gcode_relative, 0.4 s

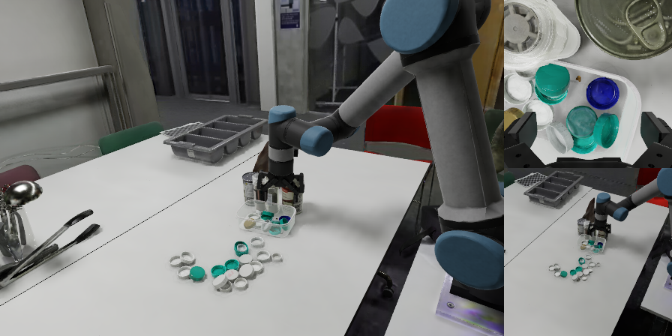R 561 -16 92, 8 -4 -100, -91 -41 -5, 85. Camera 69 754 617, 56 -72 -41, -80 -59 -6

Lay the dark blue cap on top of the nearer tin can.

G91 G1 X0.0 Y-0.2 Z0.1 A0.1 B0.0 C-0.1 S81.0
